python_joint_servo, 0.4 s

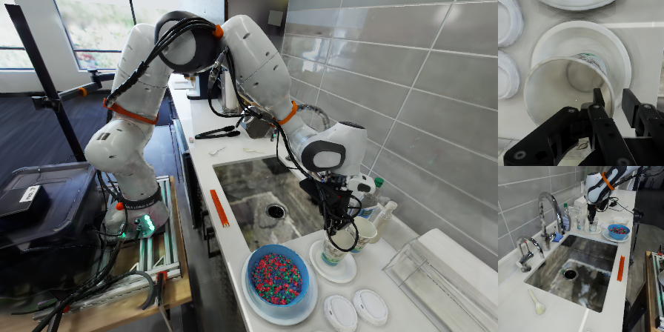R joints -17 27 -11 -111 -10 142 -18, 560 -318 105, -2 -20 -98, 2 98 -20, 25. Camera 123 -609 634, 33 75 -57, 93 -36 7
arm.servo_j([-0.296, 0.467, -0.185, -1.937, -0.171, 2.475, -0.314])
arm.gripper.move(0.025)

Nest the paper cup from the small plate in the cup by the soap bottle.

arm.servo_j([-0.298, 0.476, -0.186, -1.943, -0.172, 2.500, -0.313])
